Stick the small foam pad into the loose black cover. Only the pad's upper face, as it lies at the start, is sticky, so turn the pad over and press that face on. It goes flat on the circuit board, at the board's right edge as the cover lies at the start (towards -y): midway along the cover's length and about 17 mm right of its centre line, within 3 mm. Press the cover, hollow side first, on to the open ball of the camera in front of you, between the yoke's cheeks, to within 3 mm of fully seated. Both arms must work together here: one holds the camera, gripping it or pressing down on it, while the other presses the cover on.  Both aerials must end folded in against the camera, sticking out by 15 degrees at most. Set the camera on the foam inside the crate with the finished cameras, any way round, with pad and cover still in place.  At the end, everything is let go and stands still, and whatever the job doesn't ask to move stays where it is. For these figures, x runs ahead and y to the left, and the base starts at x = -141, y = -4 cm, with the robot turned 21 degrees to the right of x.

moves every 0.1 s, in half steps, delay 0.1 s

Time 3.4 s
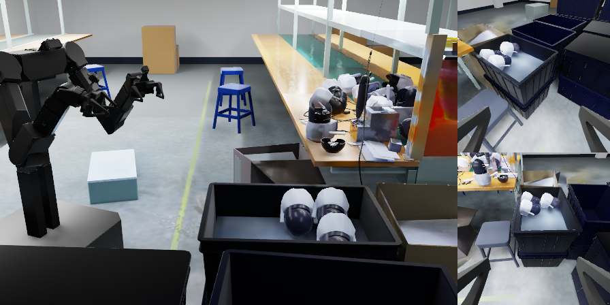C520 R395605651593537495495500400099e301649654 L419612727556534425420500440099e356654803

B520503509
B520503509
B520504509
B520504509
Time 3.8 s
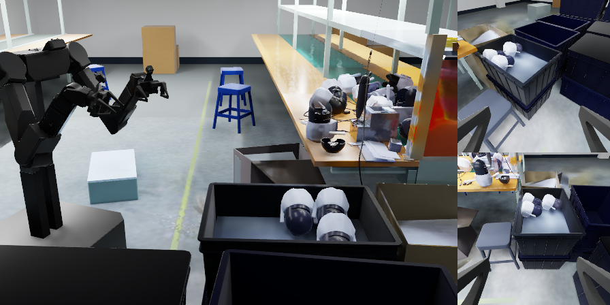C520 R402605652593537497497500400099e308649653 L425612729558534426421500438099e361654803

B520504509
B521503509
B521503509
B521503509
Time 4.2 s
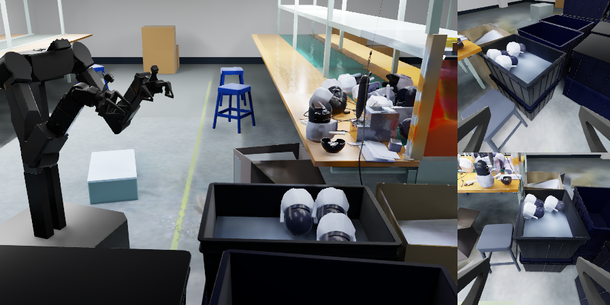C520 R408605654593537499498500400099e314649653 L430612730559534427422500437099e364654803

B520503509
B520503509
B520503509
B520503509
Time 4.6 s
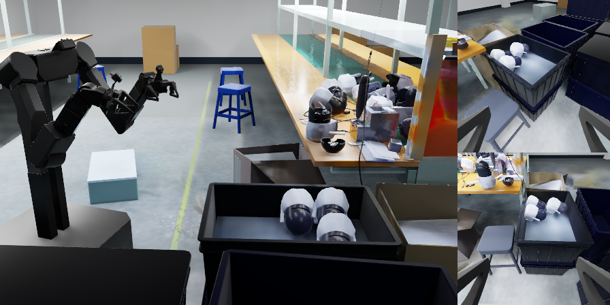C520 R416605655593537501500500400099e322649652 L436612732560534428424500436099e369654804

B520504509
B520504509
B520504509
B521503509
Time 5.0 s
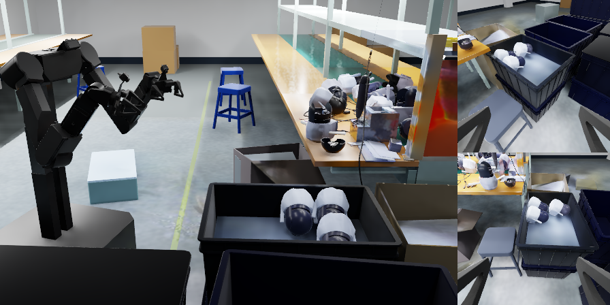C520 R423605657593537502502500400099e329649652 L441612734562534429425500434099e373654805

B521503509
B521503509
B521503509
B520503509
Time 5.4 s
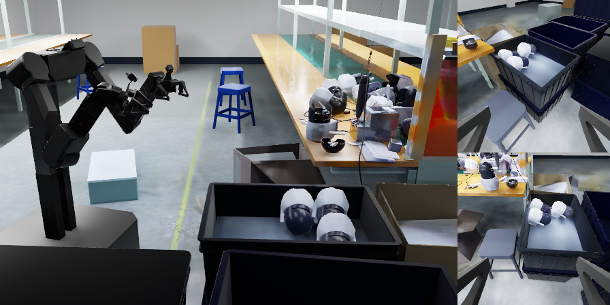C520 R429605658593537504504500400099e335649652 L446612736563534430426500433099e377654805

B520503509
B520503509
B520504509
B520504509
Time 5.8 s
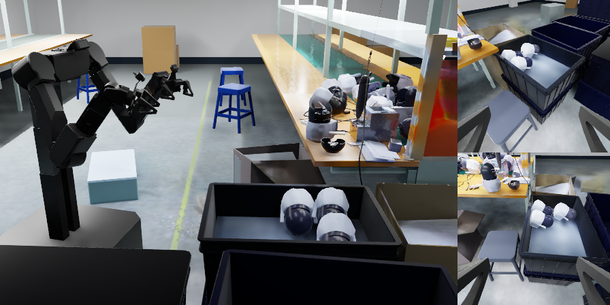C520 R436605660593537505506500400099e341649652 L451612738564534431427500432099e381654806

B520504509
B520503509
B521503509
B521503509
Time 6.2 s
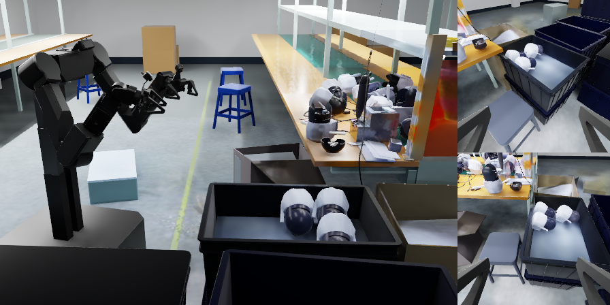C520 R443605662592537507508500400099e349649652 L457612740565534433428500430099e385654807

B521503508
B521503508
B520503509
B520503509
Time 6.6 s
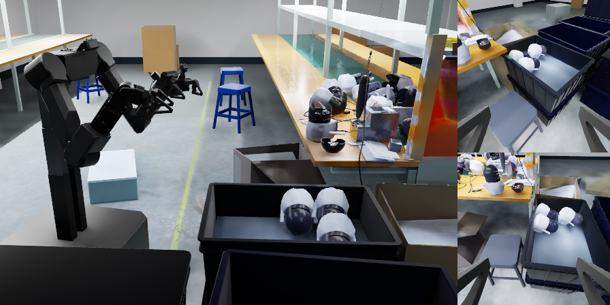C520 R449605664592537509509500400099e355649652 L462612742566534434429500429099e389654808

B520504509
B520504509
B520504509
B521503509
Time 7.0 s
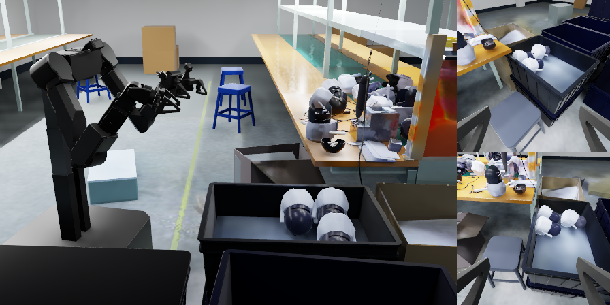C520 R455605666592537510511500401099e362649653 L467612744568534435431500428099e393654809

B521503509
B521503509
B521503509
B520503509
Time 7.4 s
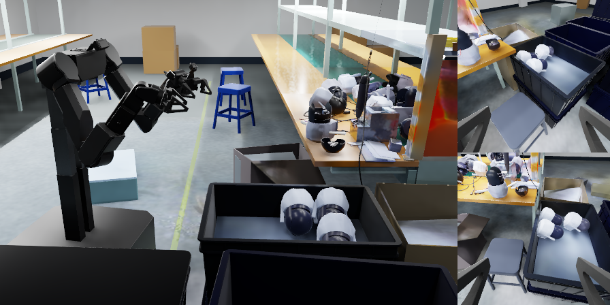C520 R463605668592537512513500401099e370649654 L473612747569534436432500427099e398654810

B520503509
B520503509
B520503509
B520503509
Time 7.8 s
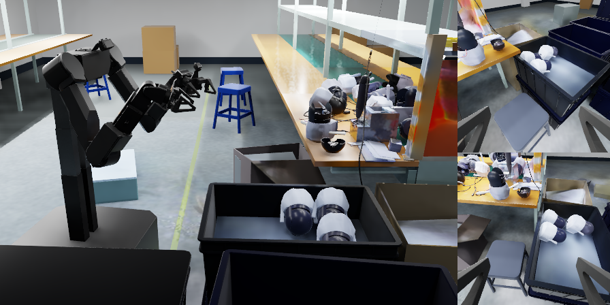C520 R469605671592537514515500401099e376649654 L478612750570534437433500425099e402654811

B521503508
B521503508
B521503509
B521504509
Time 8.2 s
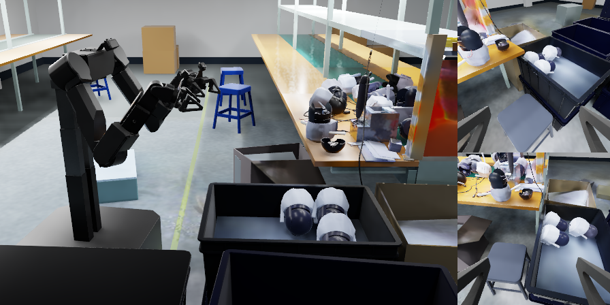C520 R476605673591537515516500401099e383649655 L483612752571534439435500424099e406654812

B520504509
B520504509
B520503509
B520503509
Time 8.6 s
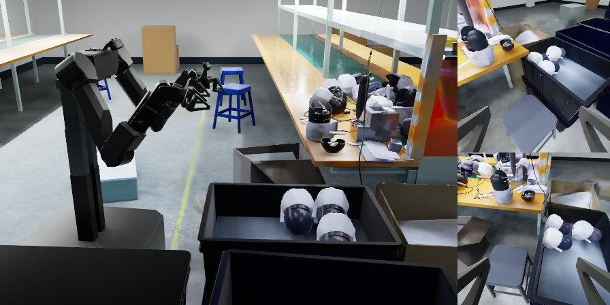C520 R481605676591537517518500402099e389649656 L487612755572534440436500423099e409654814

B520503509
B521503509
B521503509
B521503509
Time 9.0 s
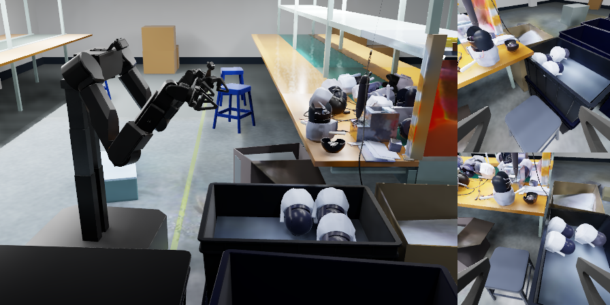C520 R488605678591537518520500402099e396649657 L492612757573534441437500422099e413654815

B521503509
B520503509
B520503509
B520503509
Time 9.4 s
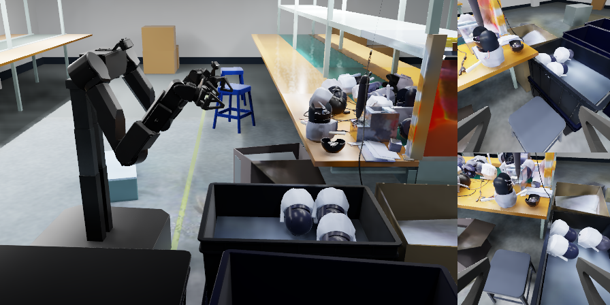C520 R494605681591537520521500402099e403649658 L497612760574534442439500421099e417654816

B520503509
B521503509
B521503509
B521503509
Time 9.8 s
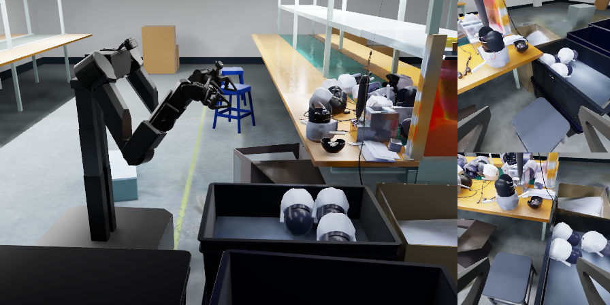C520 R501605684590537522523500403099e410649660 L503612764575534444440500420099e421654818

B521503509
B521503509
B520503509
B520503509
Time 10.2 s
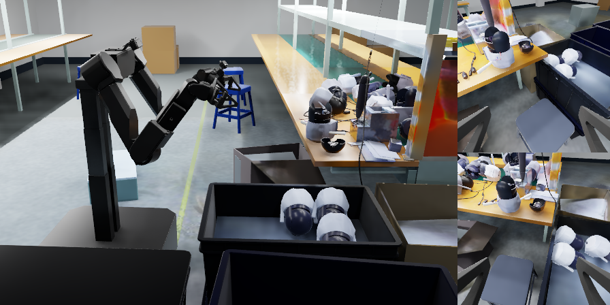C520 R507605687590537523525500403099e416649661 L507612766576534445442500419099e425654819

B520503509
B521503509
B521503509
B521503509
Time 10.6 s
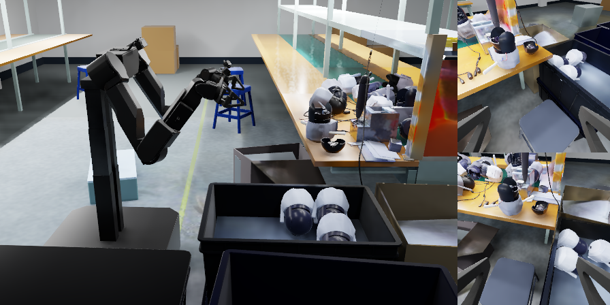C520 R513605690589537525527500404099e423649662 L512612769577534447443500418099e428654821

B521503509
B520503509
B520503509
B520503508
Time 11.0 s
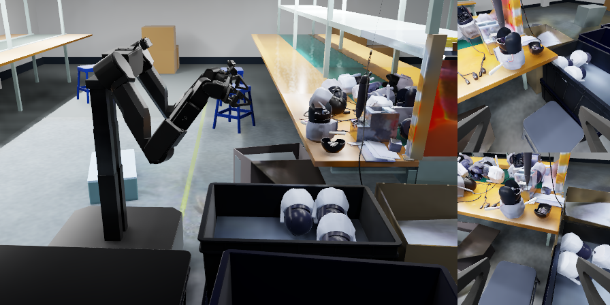C520 R519605693589537526528500404099e429649664 L516612773578534448445500417099e432654823

B520503508
B521503509
B521503509
B521503509
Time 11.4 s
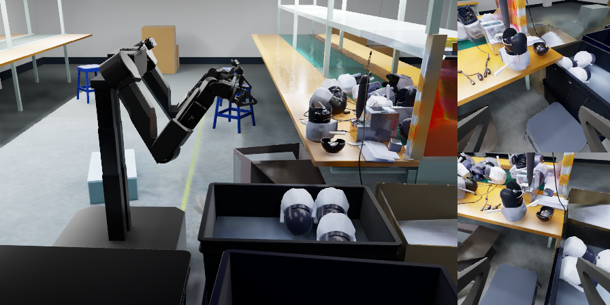C520 R526605697588537528530500405099e437649666 L522612776579534449446500416099e437654825

B521503509
B521503509
B521503509
B520503509
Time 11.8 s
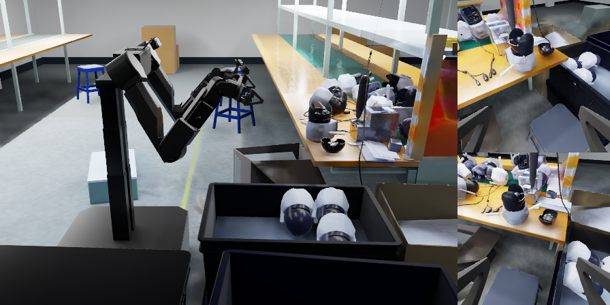C520 R532605701588537530532500405099e443649668 L526612780580534451448500415099e440654827

B520503509
B520503509
B520503509
B521503509
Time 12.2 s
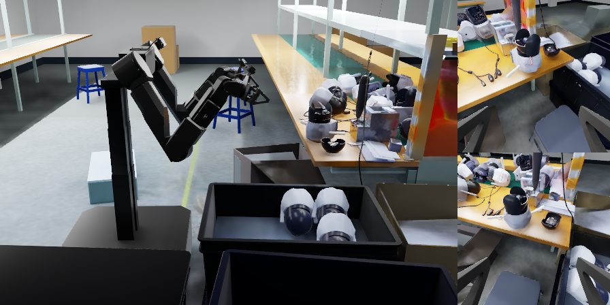C520 R538605704587537531534500406099e450649670 L531612783581534452449500414099e444654829

B521503509
B521503509
B521503508
B521503508
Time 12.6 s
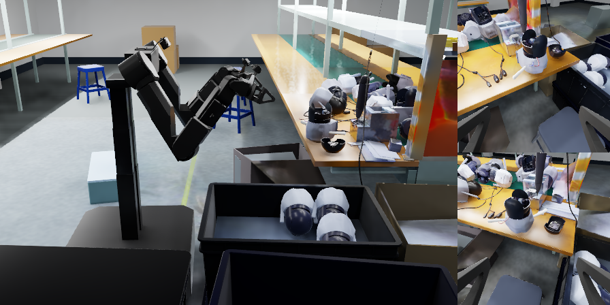C520 R544605708587537533535500406099e456649672 L535612787582534454451500413099e448654831

B521503509
B521503509
B521503509
B521503509
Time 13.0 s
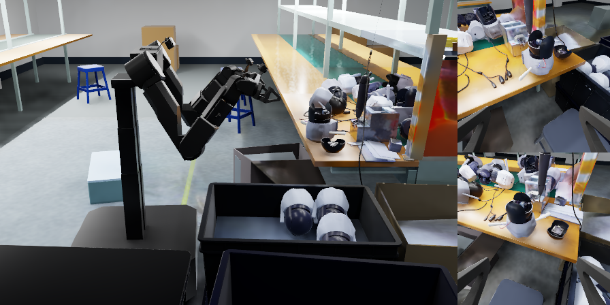C520 R550605712586537534537500407099e463649674 L540612790583534455452500412099e451654833

B520503509
B520503509
B520503509
B521503509
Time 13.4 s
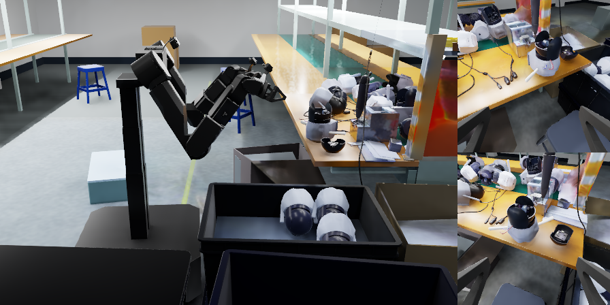C520 R555605716585537536539500408099e469649677 L544612794583534457454500411099e455654835

B521503509
B521503509
B521503509
B521503509
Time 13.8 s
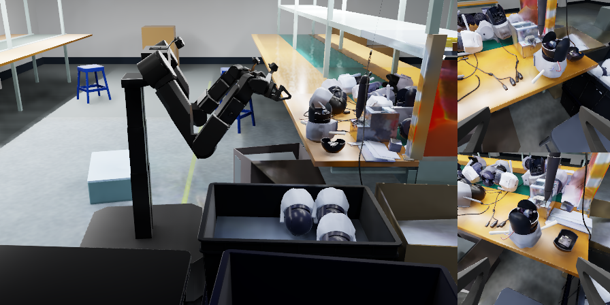C520 R560605719585537537540500408099e475649679 L548612798584534458455500411099e458654837

B521503509
B521503509
B516502506
B511502504
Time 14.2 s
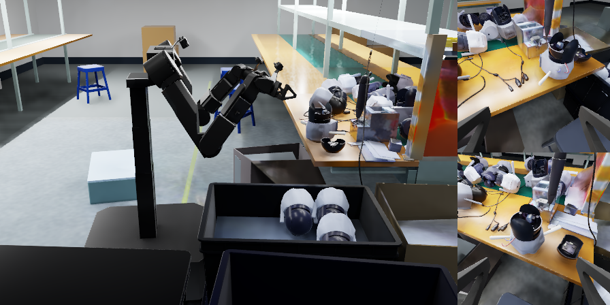C520 R566605723584537539542500409099e481649681 L552612801585534459457500410099e461654839

B506501502
hold
hold
hold
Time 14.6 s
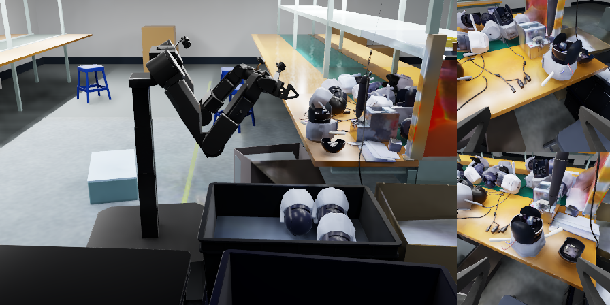C520 R568605724584537539542500409099e484649682 L554612803585534460457500410099e463654840

B505501501
B510502502
B514503503
B517503503
B518503504
B519503504
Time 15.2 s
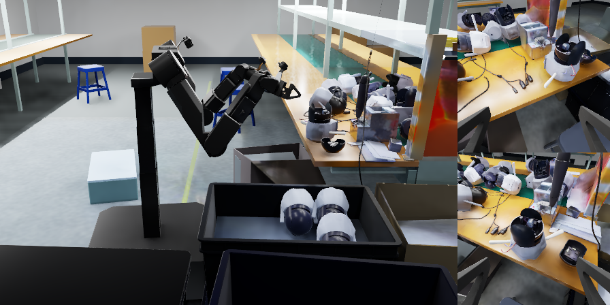C520 R571605726584537540543500410099e487649684 L557612804585534460458500409099e466654841

B519503503
B519503503
B514502503
B510502502
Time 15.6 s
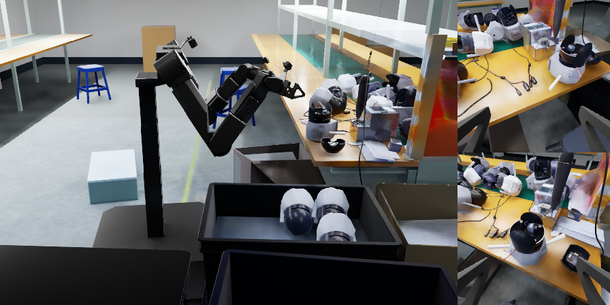C520 R576605729584537540543500410099e491649685 L561612807585534461458500409099e469654843

B505501501
hold
hold
hold
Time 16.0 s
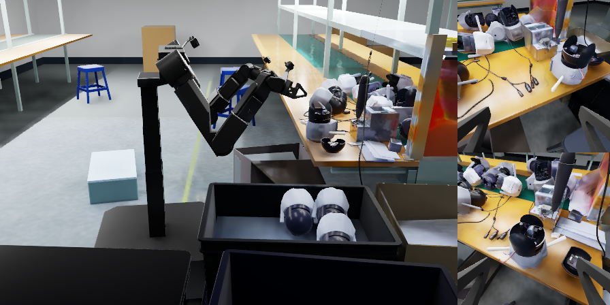C520 R577605729584537540543500410099e493649686 L562612807585534461459500409099e471654843

R500502500e502502500 Le502502500
R500504500e502504500 L500504500e502504500
R500506500e502506500 L500506500e502506500
R500508500e502508500 L500508500e502508500
R498510500e502508498 L500510500e502510500
R498510500e502510498 L498510500e502512500
R500510498e504510499 L498510500e504512501
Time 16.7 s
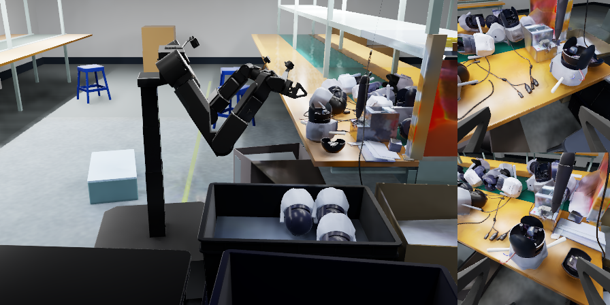C520 R577605729584536540543500410099e493649686 L562612807586533461459500409099e471654843

R500512498e504512499 L498512500e504514501
R498514500e504514499 L498514500e504516501
R498516500e502516498 L498516500e502516500
R498516498e502514498 L500516500e502514500
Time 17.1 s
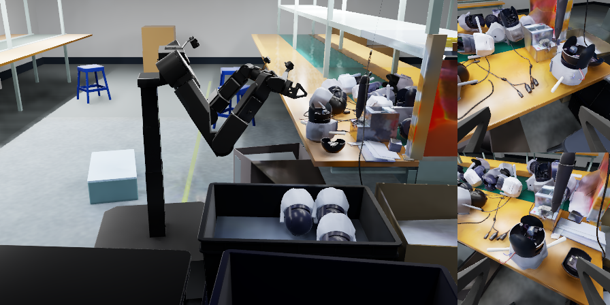C520 R577605729584536541543500410099e493649686 L562612807586533461458500409099e471654843

R500510500e504510499 L498510500e504512501
R500512500e504510499 L498510500e504512501
R498510500e504510499 L498510500e504512501
R498510500e504510499 L498510500e504512501
R498510500e506510499 L498510500e504512503
R500510500e506510499 L498510500e504510503
R500506500e508508499 L498508500e506510503
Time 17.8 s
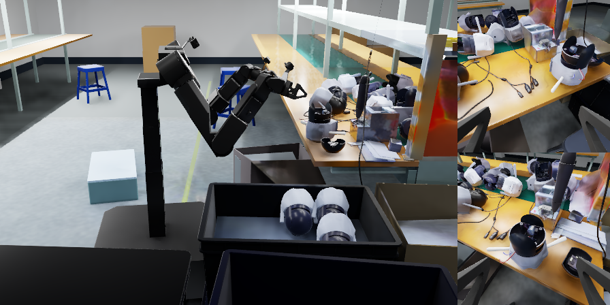C520 R577606729584537541544500410099e493649686 L562612807586533461458500409099e470655843

R500504502e508508499 L500504500e508510503
Re508508499 Le508508503
Re508508499 Le510508503
Le498490530
Le499478556
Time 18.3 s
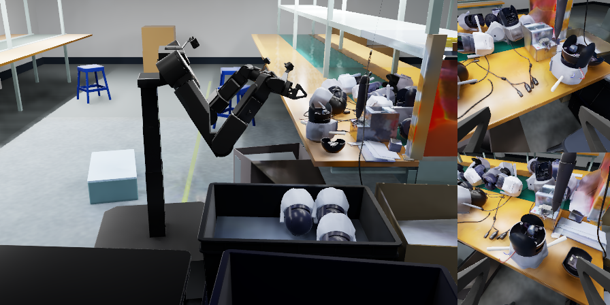C520 R577606729584537541544500410099e492649686 L562613807586533461459499409099e470655844

L498504502e498466574
Le503462573
L501492496e506454573
L500492500e508448578
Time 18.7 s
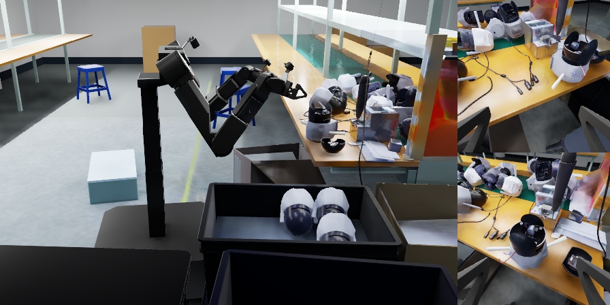C520 R577606729584537541544500410099e493649686 L562614807585534460458499409099e469649856

L499502504e504444579
L498508502e504440577
L498508502e506434575
L499506504e508430574
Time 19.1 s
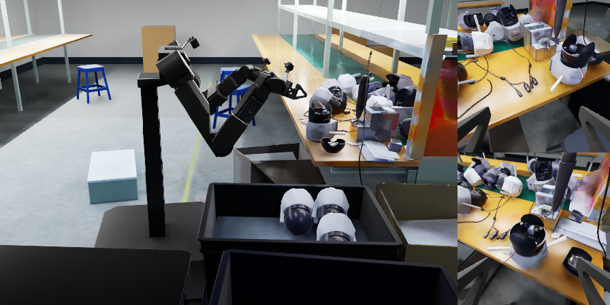C520 R577606729584537541544500410099e493649686 L562613806585534460458500409099e471642865

L501506506e509426570
L499510508e510422566
L499510508e510420562
L499510508e511416556
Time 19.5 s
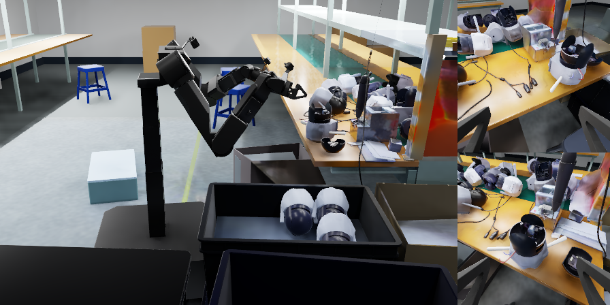C520 R577606730584537541544500410099e493649686 L562613806585534460458500409099e473631875

L501508506e514414550
L501508510e512412546
L500508512e513410542
L498508512e513408538
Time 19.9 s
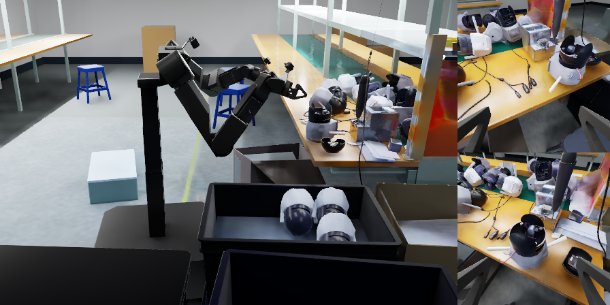C520 R577606729584537541544500410099e493649686 L562613805585533459457500410099e475618882

L501508510e516406532
L501508510e517404526
L500508512e515404522
L500508514e510420517
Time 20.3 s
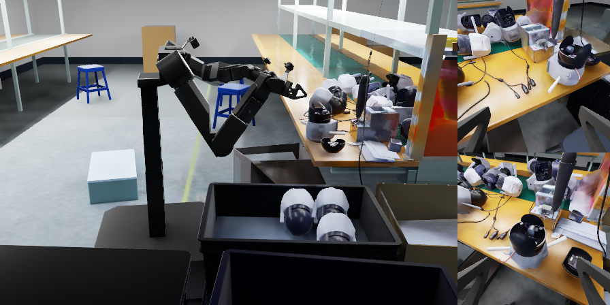C520 R577606729584537541544500410099e493649686 L562613805585533459457500410099e478604887

L500508514
L501508508
L501506508
L501502508
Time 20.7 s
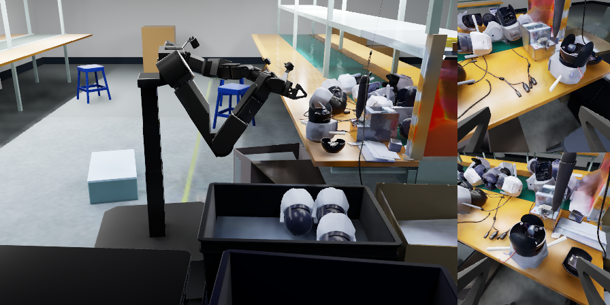C520 R577606729584537541544500410099e493649686 L562614806585535460458500409099e479598888

L501500506
L500504502
hold
hold
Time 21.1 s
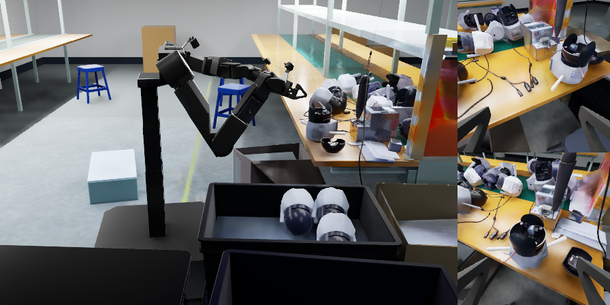C520 R577606729584537541544500410099e493649686 L562614807585534461458500409099e479596889

hold
Re502490472
Re503476446
R496506497494498501500e504462426
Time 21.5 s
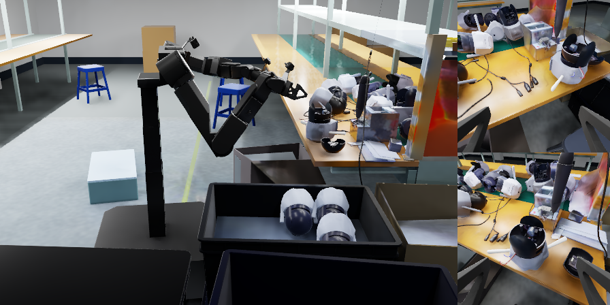C520 R577606731584536541544502410099e493648683 L562613807585534461458500409099e479596889

R499500490e504456424
R498496502e508452426
Re508446426
R501496496e510436423
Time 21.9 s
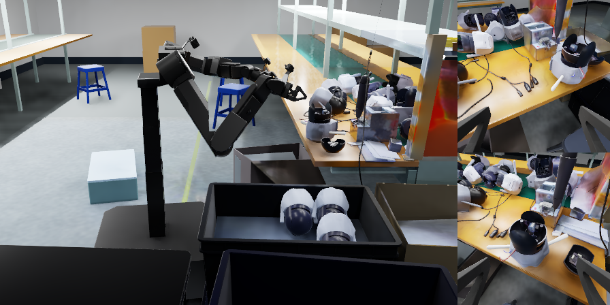C520 R577608730583538541544501410099e493641672 L562613807585534461458500409099e479595889

R501496496e510432425
R501504496e509430429
R498508498e507426432
R501510492e507422434
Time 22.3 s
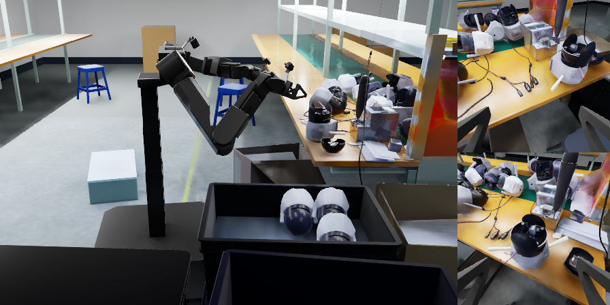C520 R577606730583537541544501410099e495632662 L562613807585534461458500409099e479595889

R501508492e508418439
R501508492e509416445
R499508492e509414449
R499510490e508412453
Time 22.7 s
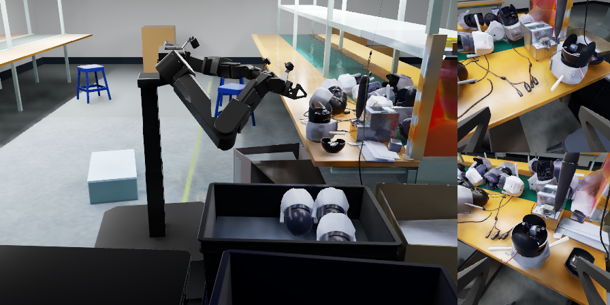C520 R577606731583537542545500410099e497620654 L562613807585534461458500409099e479595889

R501510490e509408459
R501510490e511406463
R502508488e508406469
R500510486e508404473
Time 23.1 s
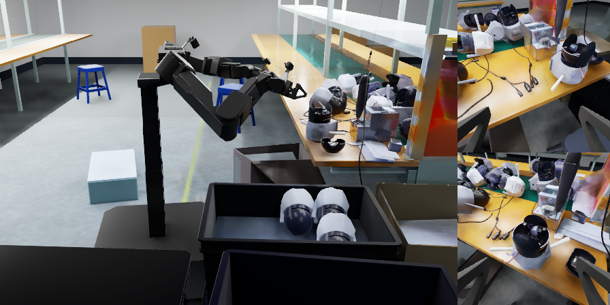C520 R577606731583537542545500411099e499605648 L562613807585534461458500409099e479595889

R502510486e509402477
R502506486e508402483
R502508484e506420489
R500510484
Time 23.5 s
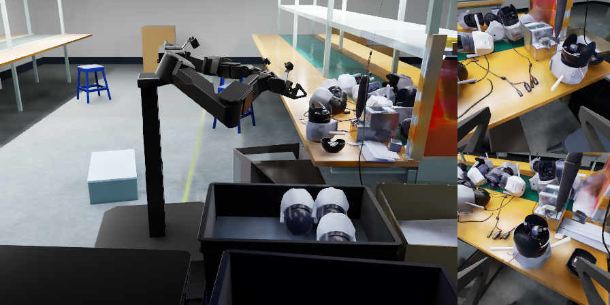C520 R577606732583537542545500411099e501593646 L562613807585534461458500409099e479595889

R500512488
R501506492
R503500492
R503498494
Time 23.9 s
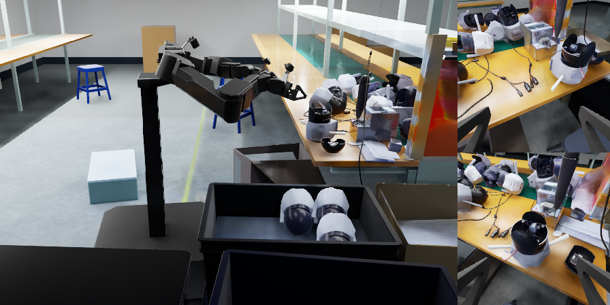C520 R577607730583538541544500410099e501589645 L562613807585534461458500409099e479595889

R501504496
R500504500
hold
hold
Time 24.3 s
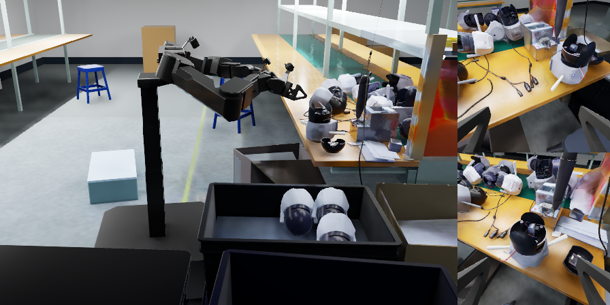C520 R577607730583538540544500410099e501587645 L562613807585534461458500409099e479595889

hold
hold
R506504503494494501500
R511506506486486502500
R529506506471476504500
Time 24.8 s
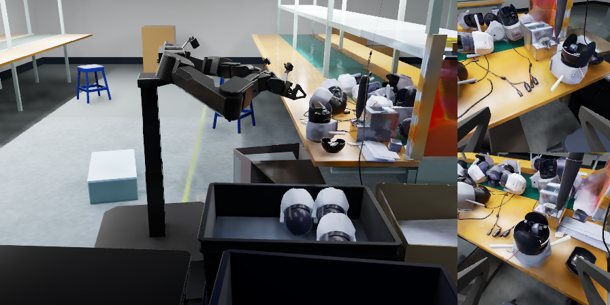C520 R576607733579540546551498414099e501585645 L562613807585534461458500409099e479595889

R546510500459470507500
R563506498455468506500
R566508507453466506500
R564512519453462508500
